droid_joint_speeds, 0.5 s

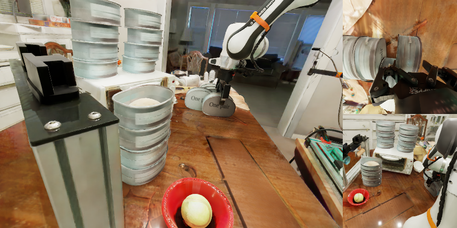R joints -29 19 0 -127 2 148 -51, 482 -269 81, 0 0 -100, -35 94 0, 88. Camera 443 549 363, 29 -85 -44, -92 -37 10

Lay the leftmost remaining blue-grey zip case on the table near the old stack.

[-0.01, -0.04, 0.00, -0.03, -0.01, -0.01, -0.02, 0.50]
